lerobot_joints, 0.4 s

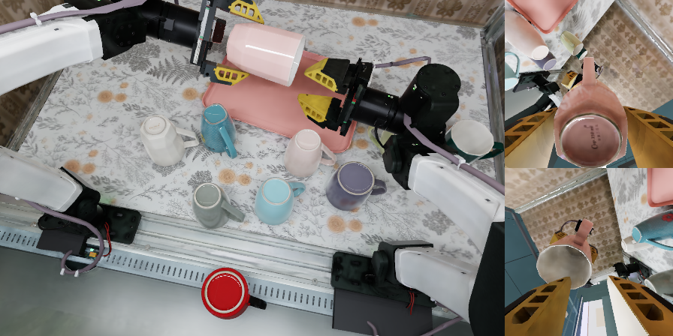R joints 12 68 26 44 -65 107, 245 -88 248, 20 98 0, -27 5 -96, 45. L joints -28 81 62 -10 58 -110, 275 17 285, 6 -97 -26, 71 -14 69, 76. Camera -119 -67 701, 40 8 -91, 20 -98 0
{"right_j1.pos": 11.6, "right_j2.pos": 68.3, "right_j3.pos": 25.7, "right_j4.pos": 43.7, "right_j5.pos": -64.9, "right_j6.pos": 106.8, "right_grip.pos": 49, "left_j1.pos": -28.4, "left_j2.pos": 80.8, "left_j3.pos": 62.2, "left_j4.pos": -9.5, "left_j5.pos": 57.9, "left_j6.pos": -109.5, "left_grip.pos": 82}

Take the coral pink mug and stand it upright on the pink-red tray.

{"right_j1.pos": 14.6, "right_j2.pos": 70.7, "right_j3.pos": 27.0, "right_j4.pos": 44.5, "right_j5.pos": -62.1, "right_j6.pos": 106.7, "right_grip.pos": 49, "left_j1.pos": -28.4, "left_j2.pos": 80.8, "left_j3.pos": 62.2, "left_j4.pos": -9.5, "left_j5.pos": 57.6, "left_j6.pos": -109.5, "left_grip.pos": 37}
